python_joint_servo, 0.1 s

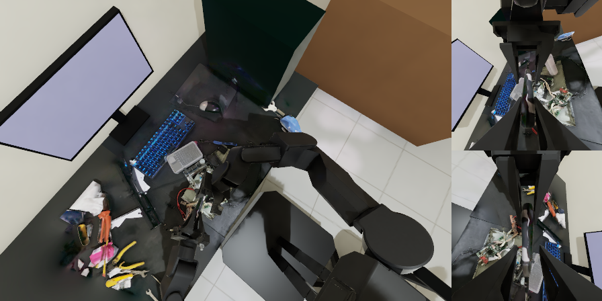R joints -54 21 45 -93 -40 60 52, 444 21 254, 20 73 -66, 84 22 50, 37. L joints 36 -41 -36 110 34 -38 -30, 425 76 259, 44 -82 -37, -83 -21 -51, 21. Camera 381 -26 961, 15 -19 -97, -78 -63 0
right.servo_j([-0.945, 0.369, 0.782, -1.622, -0.696, 1.046, 0.907])
right.gripper.move(0.037)
left.servo_j([0.629, -0.718, -0.623, 1.917, 0.588, -0.657, -0.525])
left.gripper.move(0.021)

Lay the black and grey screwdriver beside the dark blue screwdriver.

right.servo_j([-0.958, 0.402, 0.777, -1.634, -0.765, 1.036, 0.953])
right.gripper.move(0.038)
left.servo_j([0.555, -0.757, -0.593, 1.933, 0.557, -0.612, -0.492])
left.gripper.move(0.000)
